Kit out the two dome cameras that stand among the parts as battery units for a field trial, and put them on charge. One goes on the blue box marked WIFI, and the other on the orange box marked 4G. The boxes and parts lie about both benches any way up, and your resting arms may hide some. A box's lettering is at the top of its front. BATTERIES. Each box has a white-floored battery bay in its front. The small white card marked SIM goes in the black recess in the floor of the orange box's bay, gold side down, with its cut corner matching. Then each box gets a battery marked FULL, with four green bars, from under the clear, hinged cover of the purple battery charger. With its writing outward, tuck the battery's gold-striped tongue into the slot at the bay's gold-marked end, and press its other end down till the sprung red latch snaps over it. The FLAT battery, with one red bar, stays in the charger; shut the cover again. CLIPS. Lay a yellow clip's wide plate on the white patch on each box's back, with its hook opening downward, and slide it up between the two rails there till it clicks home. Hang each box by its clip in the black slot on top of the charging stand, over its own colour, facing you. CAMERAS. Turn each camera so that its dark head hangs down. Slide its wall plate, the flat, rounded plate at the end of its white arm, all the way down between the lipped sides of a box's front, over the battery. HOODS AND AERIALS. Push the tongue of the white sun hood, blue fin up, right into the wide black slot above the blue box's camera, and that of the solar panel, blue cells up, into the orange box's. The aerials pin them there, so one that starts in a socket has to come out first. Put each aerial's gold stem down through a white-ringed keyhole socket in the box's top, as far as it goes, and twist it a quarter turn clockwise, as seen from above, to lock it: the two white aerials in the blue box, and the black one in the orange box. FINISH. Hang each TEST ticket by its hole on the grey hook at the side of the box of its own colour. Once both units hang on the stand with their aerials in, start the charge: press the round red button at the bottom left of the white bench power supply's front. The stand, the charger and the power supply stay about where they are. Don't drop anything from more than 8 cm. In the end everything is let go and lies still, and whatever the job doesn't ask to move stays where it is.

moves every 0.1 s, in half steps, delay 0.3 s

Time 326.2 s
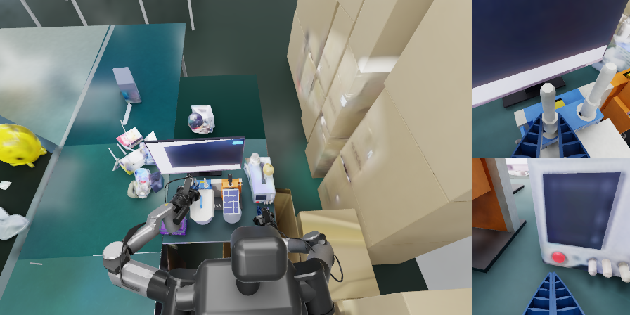C557 R534860398471535589595500531000e587781318 L448804409531547583593502464014e393745301

L498500499499536502490
L498500499499536502490
L500500500499536502490
L500500500499536502490
L500500500501538503490
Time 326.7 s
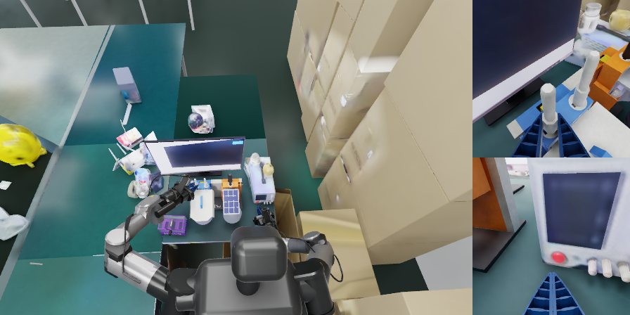C557 R534860398471535589595500531000e587781318 L448804408556547568576502436015e395733308

L500500500500500500490
L500500500500500500490
L502498494500510500490
hold
hold
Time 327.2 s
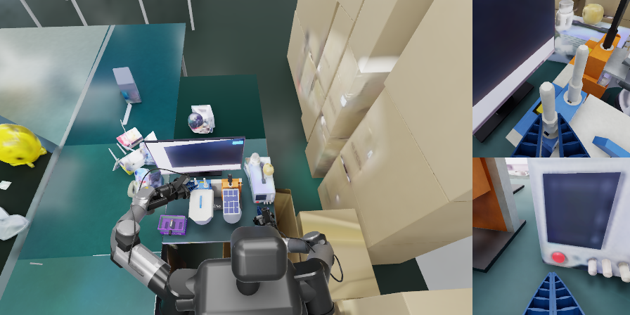C557 R534860398471535589595500531000e587781318 L448804409568548556562503421015e400734315

L500500500500500500519
L500500500500500500519
L500500500500500500514
hold
hold
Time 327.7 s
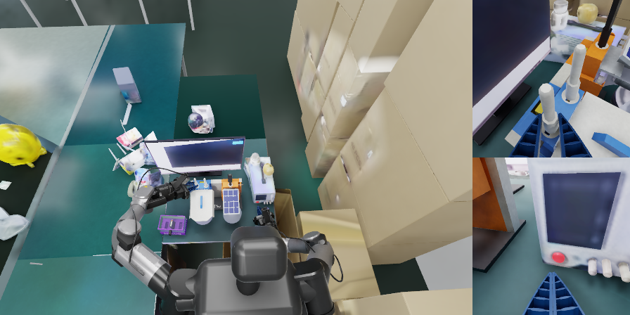C557 R534860398471535589595500531000e587781318 L448804408570548553559504419024e401734316

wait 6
L484488486
L468476475
L444460460
L433452448
L425444446
